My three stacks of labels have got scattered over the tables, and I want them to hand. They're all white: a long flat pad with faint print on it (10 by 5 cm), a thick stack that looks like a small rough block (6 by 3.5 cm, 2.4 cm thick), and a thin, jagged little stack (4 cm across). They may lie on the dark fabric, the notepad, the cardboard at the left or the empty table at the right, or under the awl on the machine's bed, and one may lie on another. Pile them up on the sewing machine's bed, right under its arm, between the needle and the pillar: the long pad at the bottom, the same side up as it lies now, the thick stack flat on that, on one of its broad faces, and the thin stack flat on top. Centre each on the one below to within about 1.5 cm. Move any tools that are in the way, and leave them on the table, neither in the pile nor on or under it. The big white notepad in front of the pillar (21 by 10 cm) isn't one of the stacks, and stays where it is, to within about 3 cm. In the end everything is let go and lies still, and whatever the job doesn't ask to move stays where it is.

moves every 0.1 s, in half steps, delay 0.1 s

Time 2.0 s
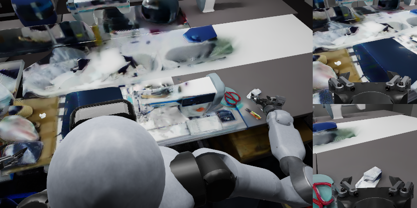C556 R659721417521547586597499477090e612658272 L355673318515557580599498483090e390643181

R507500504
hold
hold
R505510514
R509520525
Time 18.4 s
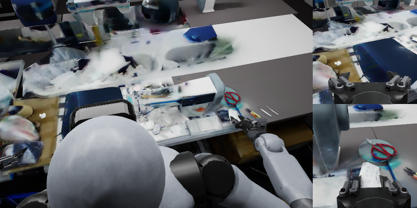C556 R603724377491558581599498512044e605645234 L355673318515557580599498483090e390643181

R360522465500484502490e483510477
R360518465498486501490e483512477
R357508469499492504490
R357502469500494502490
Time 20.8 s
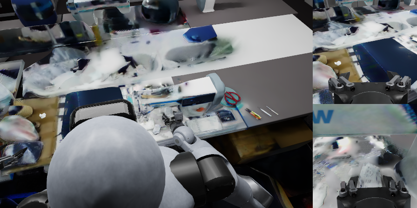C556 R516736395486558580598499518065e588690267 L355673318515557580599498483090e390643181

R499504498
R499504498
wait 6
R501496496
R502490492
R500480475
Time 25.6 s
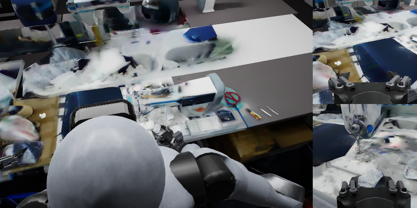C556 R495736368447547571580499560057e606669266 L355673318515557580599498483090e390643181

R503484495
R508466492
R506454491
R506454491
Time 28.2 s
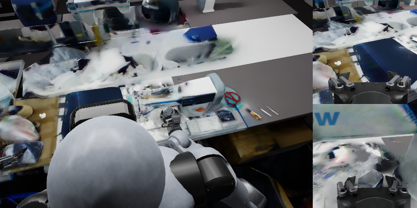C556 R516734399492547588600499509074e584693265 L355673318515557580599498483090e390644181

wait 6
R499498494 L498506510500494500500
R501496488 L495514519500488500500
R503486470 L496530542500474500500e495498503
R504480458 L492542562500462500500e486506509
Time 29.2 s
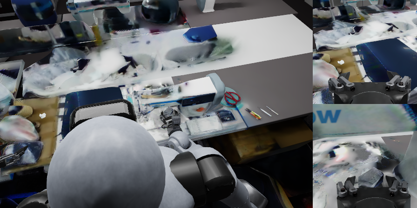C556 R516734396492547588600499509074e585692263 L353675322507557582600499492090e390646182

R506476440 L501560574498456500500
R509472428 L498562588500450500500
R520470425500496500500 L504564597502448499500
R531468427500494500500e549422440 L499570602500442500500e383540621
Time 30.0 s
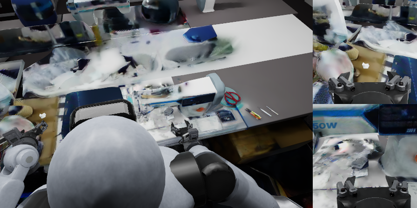C556 R534723372480550584597501523074e605657244 L346698356451555568579497561089e366665220

R632464490494476492500 L463598604491418502492e541674772
R640466490494476492500e491398442 L475590626495420503495e671734780
R631470492494480492500 L492580640497426503493e773722783
R622474498496486493500 L504586632499430498495e750624768
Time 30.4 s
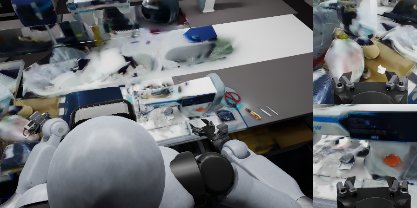C556 R554717368467555577592501540074e609633238 L336710369425553539547500589081e375687254

R582482499497490495500 L497586602497438493494e673526725
R557490501499494498500 L491572582497452495500
R524494502 L479544544497466497500
R512496503 L490528526496480499500
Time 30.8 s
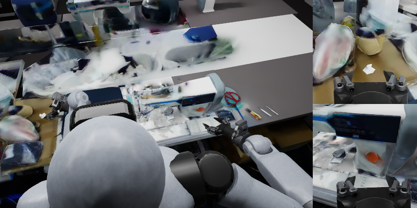C556 R570714368462557573589499546074e608627235 L335725390416554506506499600075e407697295

R500496502 L494514509498490500500
L500508502
hold
hold
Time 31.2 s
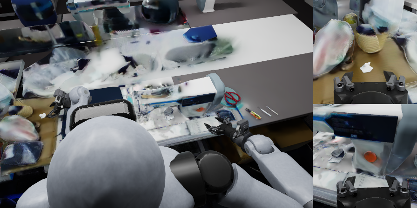C556 R570714368462557573589499546075e608627235 L334727391416555502502500600075e409694302

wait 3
L486510499
L470520497
L446536494500500500491
L434546493500500500491
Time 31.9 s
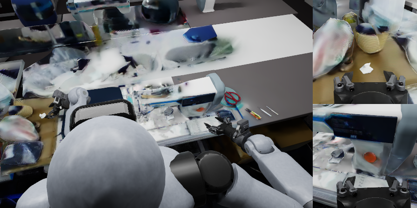C556 R570714368462557573589499546075e608627235 L330729391416555502503500600073e408694302

L445544489498498500493
L463536493
L482526500
L488518497
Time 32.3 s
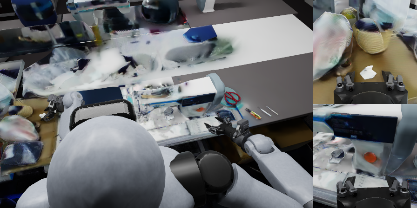C556 R570714368462557573589499546075e608627235 L321736390416554502502500600066e404692302

L495516497
L499516496
L501516494
L501516494
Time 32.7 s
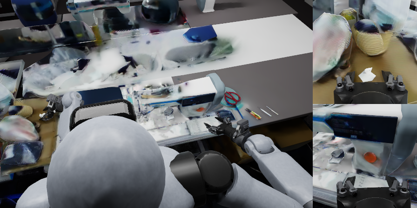C556 R570714368462557573589499546075e608627235 L320736391416554502502499600066e404692303

L501516494
L501516494
L501516494
L501516494
L501516494
L501516494
L501516494
L501516494
L501516494
L508508494
L515498495
L513502497
L506506501
L500506498500500500460
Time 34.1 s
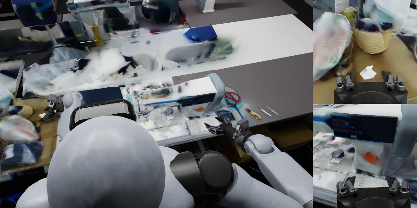C556 R570714368462557573589499546075e608627235 L321736390416555501502500600066e404692302

L500506498500500500460
L502506499500500500460
L503508497498500500464
L503508497498502500464
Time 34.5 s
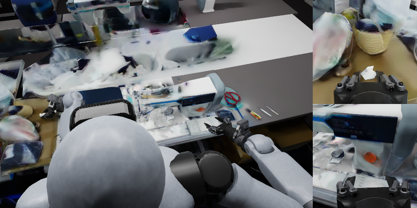C556 R570714368462557573589499546075e608627235 L321736390416554502502499600037e404692302

L503508497499500498464
L507490497
L511472498
L514456503
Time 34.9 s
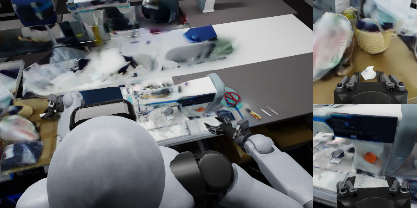C556 R570714368462557573589499546075e608627235 L322735389417555501501501600037e404692302

L511448505
L507466506
L501486504
L500494502
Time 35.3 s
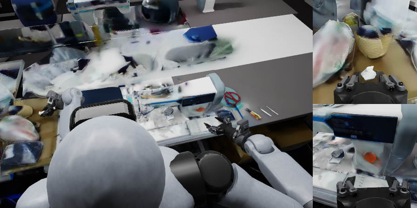C556 R570714368462557573589499546075e608627235 L324729390417555501501501600037e405693302

L500494502
L500494502
L498496501
L498496501
hold
L513496499501506502490
L528496496501512502490
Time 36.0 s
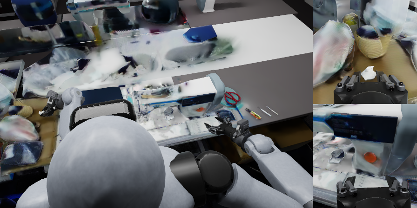C556 R570714368462557573589499546075e608627235 L324728390416555502502500600037e405694300

L562500488500528500490
L590498484500538500490
L616496478502546500490e527556377
L633494478502554500490e521546367
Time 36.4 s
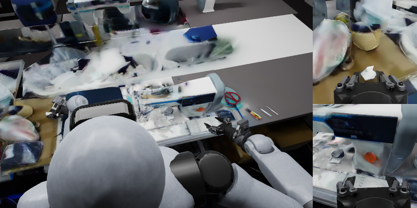C556 R570714368462557573589499546075e608627235 L341728387419555523528501596037e407702282

L640494473502556500490
L638494473502556500490
L638492471500556500490
L640494471500556500490
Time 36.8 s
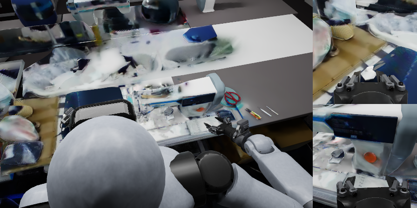C556 R570714368462557573589499546075e608627235 L365727382432554549559501581037e406706260

L642494472500556498490
L641498469500554500490e428462420
L639496469500554500490e418454438
L641496469500556500490
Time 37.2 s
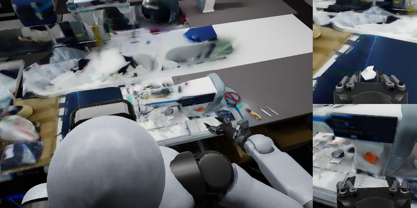C556 R570714368462557573589499546075e608627235 L393726377457554572586500551037e396701241

L641496469500556500490
L639498469498556500490
L639498469498556500490e432452501
L637496468500554500490e435456516
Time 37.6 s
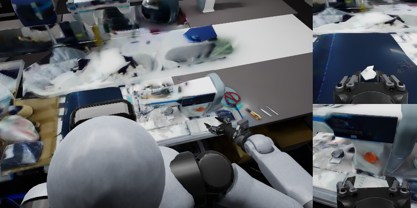C556 R570714368462557573589499546075e608627235 L426726371494555583600500508037e381691235

L636496470500554500490
L636496470500556500490
L632496471500552502490
L629498475500548502490
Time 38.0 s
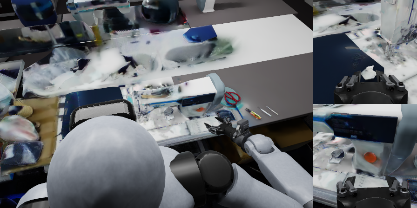C556 R570714368462557573589499546075e608627235 L454725365526555579595501469037e373687241

L627496483500538498490
L619498491500528500490e519526566
L616500494500520500490e537538568
L611498501500514500490
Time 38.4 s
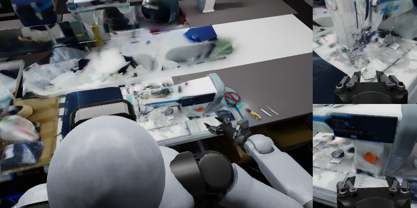C556 R570714368462557573589499546075e608627235 L478724363543555572586501449037e377692253

L610500505500508500490
L606498512
L596502527500494500490e587540568
L586502545498484500490e593532577
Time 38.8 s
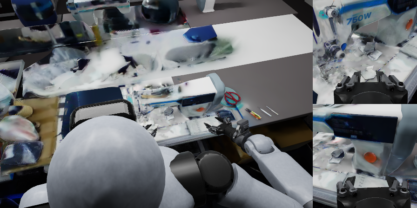C556 R570714368462557573589499546075e608627235 L497723365544555571585501447037e391700262

L571500556500478500490
L558500559500474500490
L538506542498478500490
L523506526498486500490e538498540
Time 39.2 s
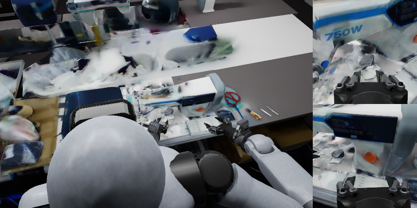C556 R570714368462557573589499546075e608627235 L511722376531554578593500463037e412706274

L507508512500492502490e502492535
L503500507
L504502499
hold
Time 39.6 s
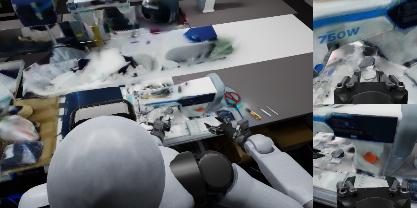C556 R570714368462557573589499546075e608627235 L512723378528555579594501467037e416706278

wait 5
L503504513500498498490
L508508529500494498490
L511512550500488500490e529490550
L513514567500484502490e538484564
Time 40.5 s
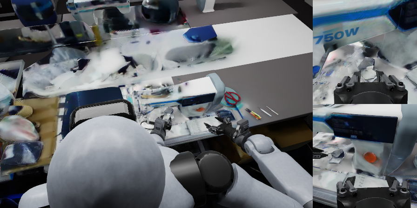C556 R570714368462557573589499546075e608627235 L514724383525555580596499471037e419706281

L513516560501488502490
L510522544500490502490
L502522525e501484539
L501512515e482480543
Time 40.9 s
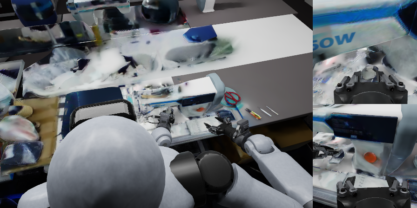C556 R570714368462557573589499546075e608627235 L517728392519555581598499478037e424703289

L496506507501502502521
L498504500502502500521
L498502500500500500518
L500500500500500500505
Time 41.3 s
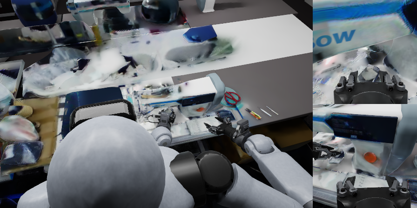C556 R570714368462557573589499546075e608627235 L516729393518555582598500478056e423701294

hold
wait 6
L497494495
L496488489
L495480470500502500505e472488516
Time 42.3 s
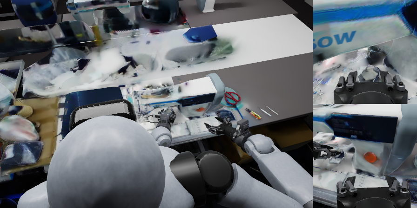C556 R570714368462557573589499546075e608627235 L516728393518554582598500478056e422701294

L492474453500506500505e459486517
L489468440502512500516
L491474426500516500513
L490480422500516500521
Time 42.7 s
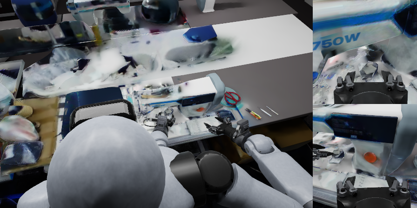C556 R570714368462557573589499546075e608627235 L513723383522555581596501473068e414700294

L490480422500516500514e437484498
L493486441500512500513e448478510
L496486464500510500507
L500494482
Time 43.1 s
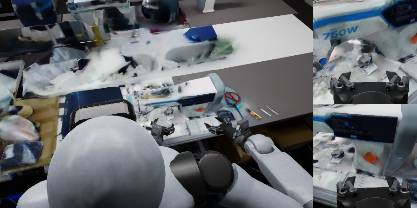C556 R570714368462557573589499546075e608627235 L511720370530555578593500464088e403697293

L501498494
hold
hold
hold
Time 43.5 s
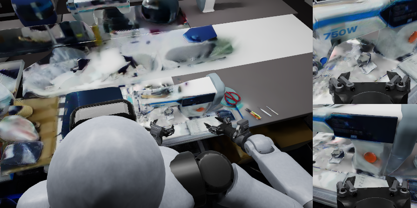C556 R570714368462557573589499546075e608627235 L510720369531555578593500463089e402697293

hold
hold
hold
hold
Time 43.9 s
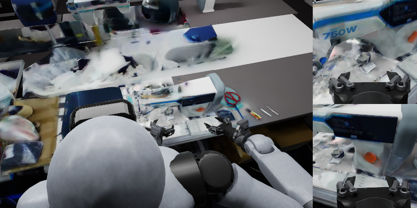C556 R570714368462557573589499546075e608627235 L511720369531555578593500463089e402697293

hold
hold
hold
hold
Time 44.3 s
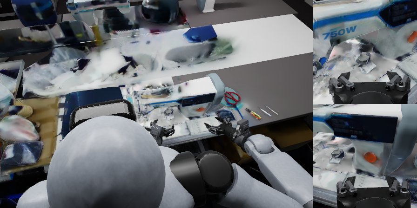C556 R570714368462557573589499546075e608627235 L511720369531555577593500463089e402697293

hold
hold
hold
hold
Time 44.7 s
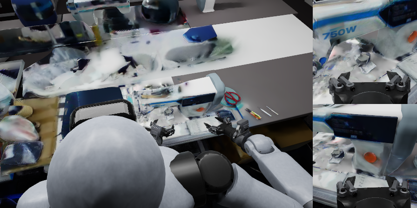C556 R570714368462557573589499546075e608627235 L511720369531555577593500463089e402697293

done
